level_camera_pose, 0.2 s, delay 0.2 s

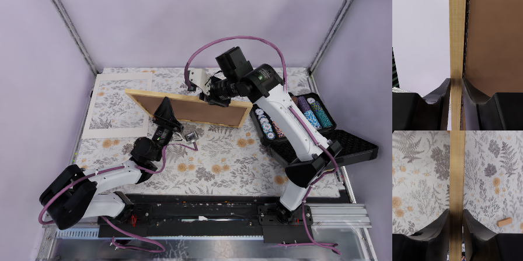R 33 631 487, -60 72 33, 12 -33 94, 18. L -110 645 491, 43 -32 84, 7 94 33, 15. Camera 954, -2 86 50, 100 2 0
R508658372440572533512467594018 L473661373543468584507594533015

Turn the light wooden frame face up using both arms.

R508659372440572534513467594000 L473661373543467584507594533000
